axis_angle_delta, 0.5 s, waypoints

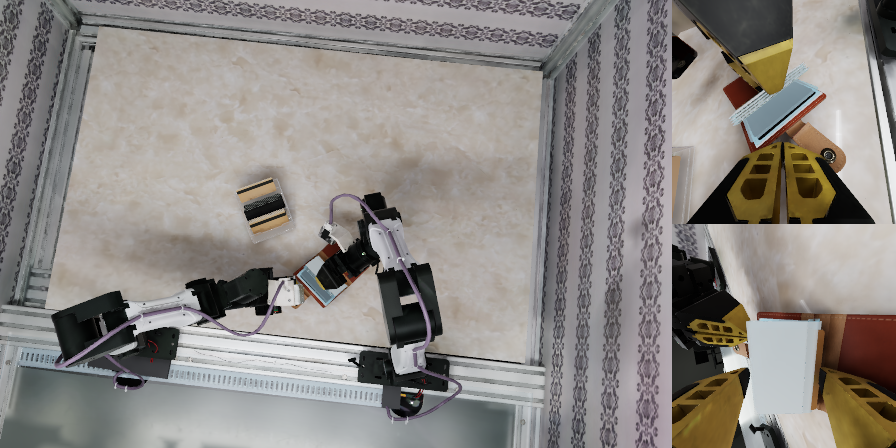R 189 -116 40, -43 62 -66, 52 -42 -74, 67. L 152 -42 43, 23 -71 -67, -97 -19 -13, 0. Camera 55 -150 1451, 18 2 -98, 11 -99 0

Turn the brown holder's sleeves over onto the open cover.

right position: -0.9 -0.1 -0.1; rotation: -0.33 0.93 -0.18 2.7; gripper: 6.5
left position: 0.7 -0.8 -1.3; rotation: -0.77 -0.32 -0.56 2.0
